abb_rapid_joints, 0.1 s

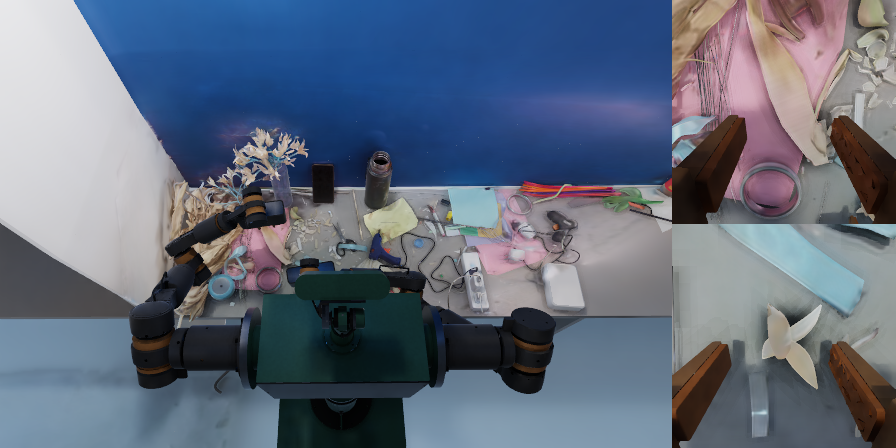R joints 140 -124 11 72 34 -106 -98, 295 93 31, 21 4 -98, 17 -98 0, 46. L joints -133 -83 151 -117 -36 124 -85, 445 240 135, 20 4 -98, 16 -99 -1, 39. Camera -186 5 1266, 49 1 -87, 0 -100 -1
T_ROB_R: MoveAbsJ [140.1,-123.8,10.5,71.8,33.7,-106.0,-98.2], vmax, fine, tool0;
T_ROB_R: g_MoveTo 46.5;
T_ROB_L: MoveAbsJ [-133.0,-82.6,150.7,-116.8,-35.9,123.6,-85.1], vmax, fine, tool0;
T_ROB_L: g_MoveTo 39.4;

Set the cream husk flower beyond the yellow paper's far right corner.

T_ROB_R: MoveAbsJ [139.1,-122.3,8.6,71.8,33.4,-104.2,-97.6], vmax, fine, tool0;
T_ROB_R: g_MoveTo 45.9;
T_ROB_L: g_MoveTo 40.3;
